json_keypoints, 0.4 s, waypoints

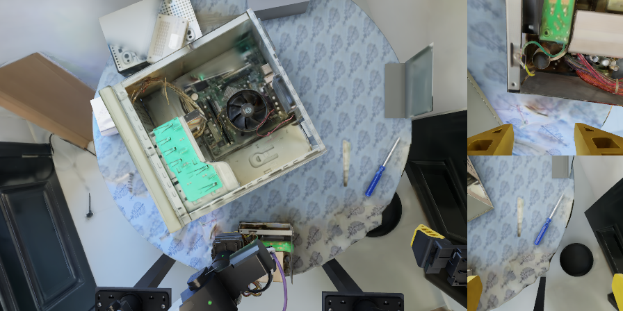R 277 -350 317, 50 2 -87, 1 -100 -1, 93. L 184 26 124, 5 -11 -99, -99 -10 -4, 40. Camera 397 -10 857, 1 5 -100, 0 -100 -5
{"right": {"points": [217.8, -352.5, 421.4, 276.4, -294.0, 317.8, 278.0, -406.9, 316.5]}, "left": {"points": [178.2, 39.0, 243.1, 154.1, 23.3, 122.8, 213.7, 29.3, 125.0]}}

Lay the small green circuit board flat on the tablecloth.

{"left": {"points": [184.0, -0.5, 209.2, 154.1, -14.8, 90.1, 213.7, -15.8, 90.2]}}
